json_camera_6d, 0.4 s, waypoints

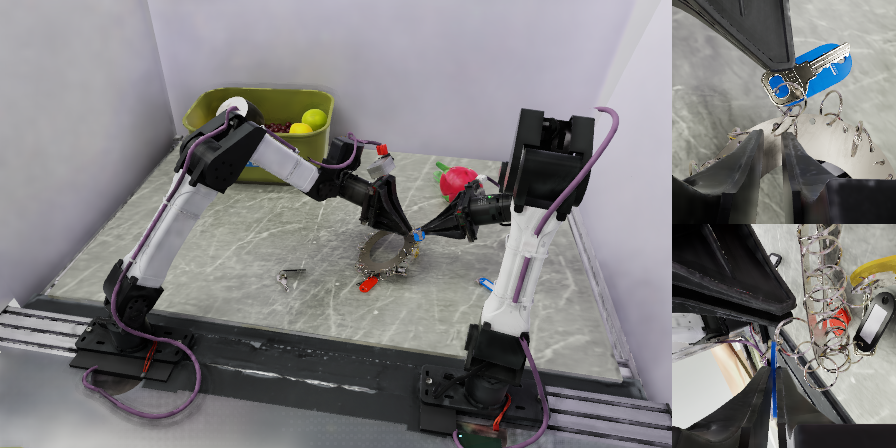R 189 7 946, -85 13 52, 38 82 42, 4. L 145 7 972, 84 42 -34, -52 51 -68, 12. Camera 705, 0 -78 -62
{"right": {"position": [0.189, 0.007, 0.946], "rotation": [0.374, -0.552, 0.745, 0.381, 0.824, 0.419], "gripper": 0.004}, "left": {"position": [0.145, 0.007, 0.972], "rotation": [0.118, -0.754, -0.647, -0.525, 0.506, -0.685], "gripper": 0.012}}

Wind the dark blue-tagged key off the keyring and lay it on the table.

{"right": {"position": [0.191, 0.000, 0.949], "rotation": [0.458, -0.302, 0.836, 0.377, 0.918, 0.125], "gripper": 0.000}, "left": {"position": [0.142, 0.008, 0.972], "rotation": [0.118, -0.753, -0.647, -0.531, 0.503, -0.682], "gripper": 0.022}}
